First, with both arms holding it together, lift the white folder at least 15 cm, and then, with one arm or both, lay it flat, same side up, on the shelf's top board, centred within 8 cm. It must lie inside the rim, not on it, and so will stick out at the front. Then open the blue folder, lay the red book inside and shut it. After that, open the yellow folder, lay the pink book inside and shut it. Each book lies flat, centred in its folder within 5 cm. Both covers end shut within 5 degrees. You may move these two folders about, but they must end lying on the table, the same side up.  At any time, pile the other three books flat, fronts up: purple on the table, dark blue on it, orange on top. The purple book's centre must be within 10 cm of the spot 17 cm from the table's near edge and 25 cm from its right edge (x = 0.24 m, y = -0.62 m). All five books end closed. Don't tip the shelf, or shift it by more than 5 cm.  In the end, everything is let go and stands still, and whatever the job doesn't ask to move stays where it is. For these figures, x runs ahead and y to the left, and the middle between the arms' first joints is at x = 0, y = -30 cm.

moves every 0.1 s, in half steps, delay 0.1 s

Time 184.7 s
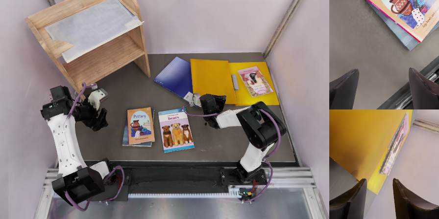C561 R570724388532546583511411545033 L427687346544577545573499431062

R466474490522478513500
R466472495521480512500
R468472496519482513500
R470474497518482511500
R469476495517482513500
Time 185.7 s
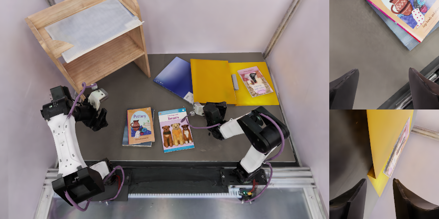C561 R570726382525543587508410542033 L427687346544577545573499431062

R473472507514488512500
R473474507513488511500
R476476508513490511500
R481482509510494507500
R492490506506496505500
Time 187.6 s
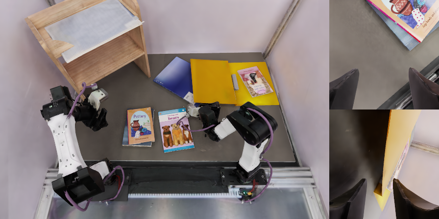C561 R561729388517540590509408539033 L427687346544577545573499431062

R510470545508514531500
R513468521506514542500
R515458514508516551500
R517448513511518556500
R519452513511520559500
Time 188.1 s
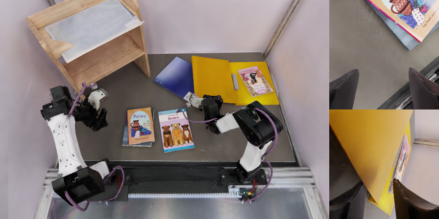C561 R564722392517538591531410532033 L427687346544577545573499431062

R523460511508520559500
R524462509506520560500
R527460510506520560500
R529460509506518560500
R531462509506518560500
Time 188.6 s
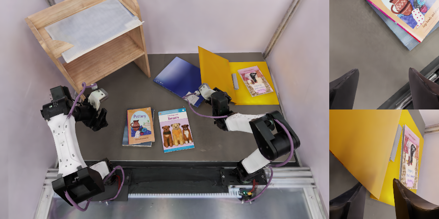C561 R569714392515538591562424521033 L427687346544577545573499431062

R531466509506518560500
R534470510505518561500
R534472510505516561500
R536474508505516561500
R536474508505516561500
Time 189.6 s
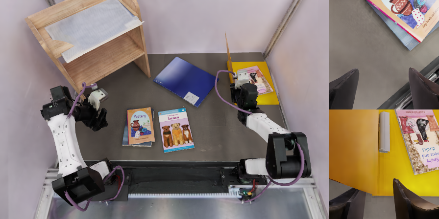C561 R587707392512540591597476497033 L427687346544577545573499431062

R536488508508512561500
R535490511508512561500
R535492511508512561500
R534496512508512561500
R533502515508512561500
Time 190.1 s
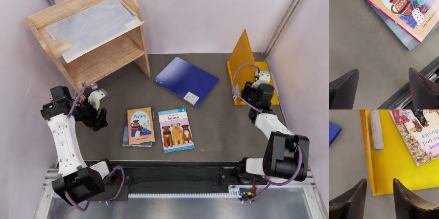C561 R597708391510541591598513483033 L427687346544577545573499431062

R533506518508512561500
R531504519509512560500
R531504519511510559500
R531504519511510559500
R530506520513512558500
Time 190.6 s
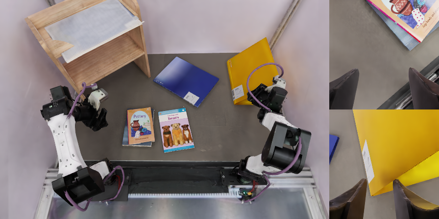C561 R605713390508544590586542472033 L427687346544577545573499431062

R530510520513512558500
R527510520513512558500
R527512520513512558500
R524514519513512558500
R523516518511514556500
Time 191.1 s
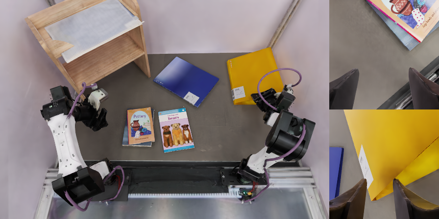C561 R611720390503545589563568464033 L427687346544577545573499431062

R522516516511514556500
R519516516511514556500
R518514514511514556500
R517514513510514555500
R515510507511514552500
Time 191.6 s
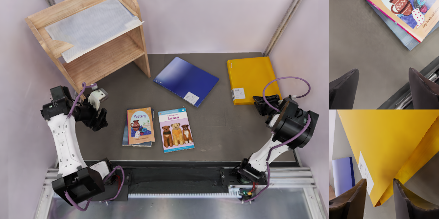C561 R614728391499544590529586458033 L427687346544577545573499431062

R514508502509514550500
R510500483509510536500
R506498464508506521500
R502494449505502511500
R500490443505498506500
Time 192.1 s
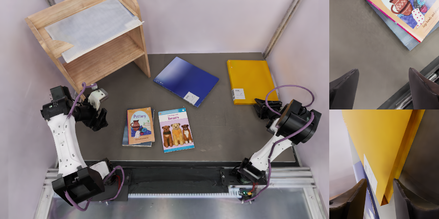C561 R615731387497542591508590458033 L427687346544577545573499431062

R500436456507496502500
R498390464507496500500
R493406478504494499500
R491450484500494503500
R492508489490494510500
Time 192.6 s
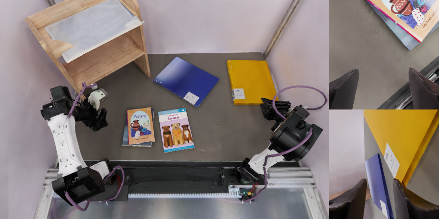C561 R616713381500534594511593466033 L427687346544577545573499431062

R494532492487496512500
R499520496491496509500
R502512499496496505500
R504508499
R504500502
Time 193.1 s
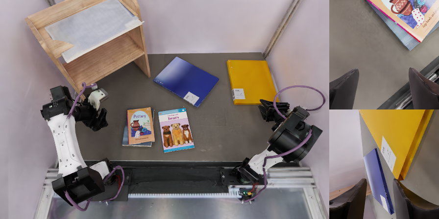C561 R615718379496540592506592460033 L427687346544577545573499431062

R502496503
R502496503
hold
hold
hold
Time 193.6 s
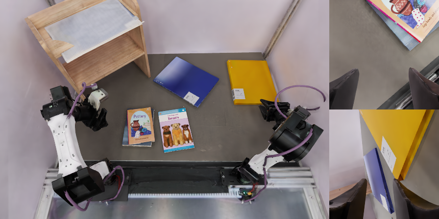C561 R615718379495539592506592461033 L427687346544577545573499431062

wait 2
R480488520496488491500
R458478538494476482500
R462478536494478482500
R442482540492470479500
R434490536489468475500
R448492528490476480500
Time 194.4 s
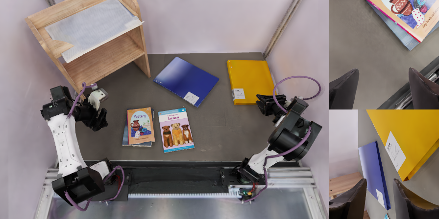C561 R610714386486542590519590461033 L427687346544577545573499431062

R441490531492472476500
R437498526491470474500
R448498521492476479500
R439496525492472476506
R434504521491470474506
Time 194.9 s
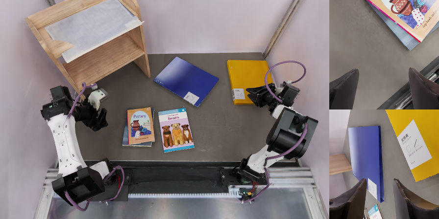C561 R599711393474546585539586466034 L427687346544577545573499431062

R446508517490476480505
R436508517492470479500
R432514515489468475500
R444514511492476479500
R431510511493470478505
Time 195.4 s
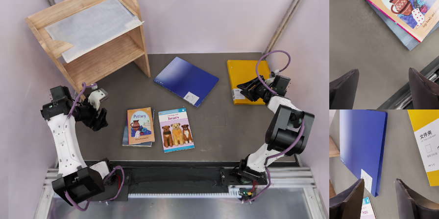C561 R588710398465551578555579474039 L427687346544577545573499431062

R429512508494468475505
R445510506495476479500
R432508505496470478500
R428512500497468475500
R444512501495474479500
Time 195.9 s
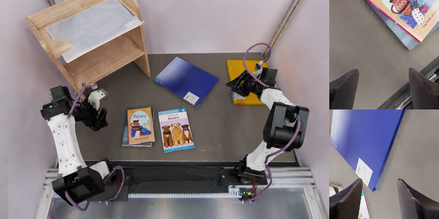C561 R574709401456556570570571487044 L427687346544577545573499431062

R433510500498468477505
R429512495497466475505
R414514494499460471505
R401514490500454470500
R401516483500454470500
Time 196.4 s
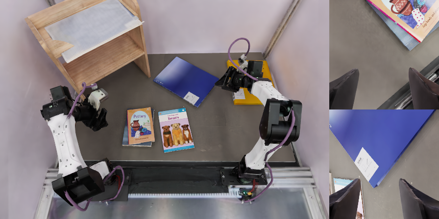C561 R561709402449561561578562505049 L427687346544577545573499431062

R409518480502454469500
R411518476502454469505
R410518472502454469505
R412520468503452470506
R413520462505452469500
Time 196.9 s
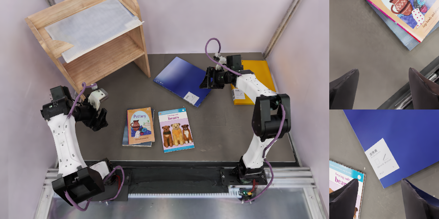C561 R542710401442567546581548532055 L427687346544577545573499431062

R415522458506452471500
R418522456506452471500
R419520453507452472500
R420520452507452472500
R424522447508450474506
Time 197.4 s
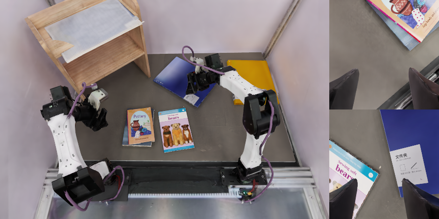C561 R524712395439573532572535559057 L427687346544577545573499431062

R424522444508450474506
R429524440510450473507
R430524438511450475500
R432524434511450475500
R434524434511450477500
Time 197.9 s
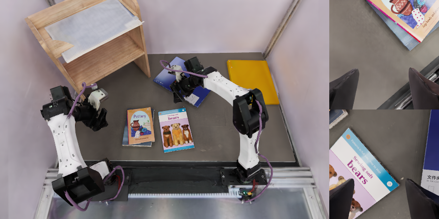C561 R506714385440579516550520584065 L427687346544577545573499431062

R436524433511450477500
R439524430511450477500
R441526426513448478506
R445526424513448478506
R453528425512450479506
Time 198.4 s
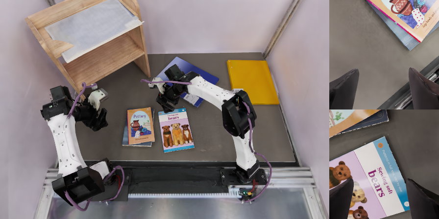C561 R492718373445583504521509597070 L427687346544577545573499431062

R462526434510456480500
R472524441510464483500
R488516459507476485500
R492514466506480488500
R493514470505484489500
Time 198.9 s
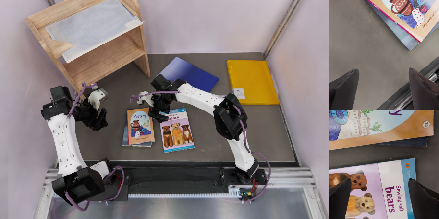C561 R485721365449586497500503600072 L427687346544577545573499431062

R492516469505484489500
R491516467502484489500
R491514467502486489500
R494512472503488490500
R496512471503488490500
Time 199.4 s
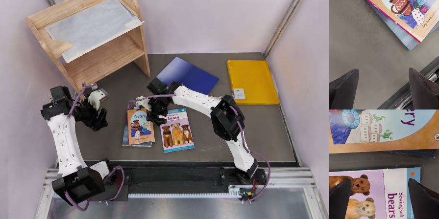C561 R482722362451587495491500600072 L427687346544577545573499431062

R496514471501488492500
R500514473500490490500
R503514478499494491500
R506510481499496491500
R505506484500498493500
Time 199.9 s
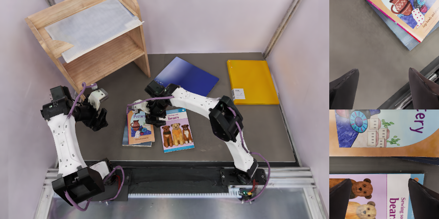C561 R481723360452588494486499599072 L427687346544577545573499431062

R505506484500498493500
R505506484499498491500
R505506484498498494500
R505504489
R505504496
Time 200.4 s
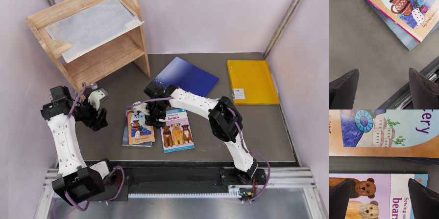C561 R481723358454589493485500599072 L427687346544577545573499431062

R504502499
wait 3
R497522500
R494540499
R493552498
R493550498
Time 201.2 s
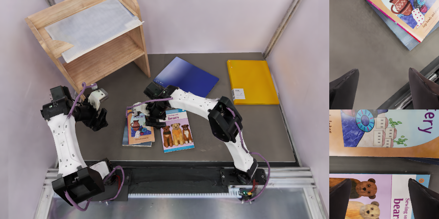C561 R481725358455589493485500599072 L427687346544577545573499431062

R492544499
R488532501
R488530501
R493526500
R494526499
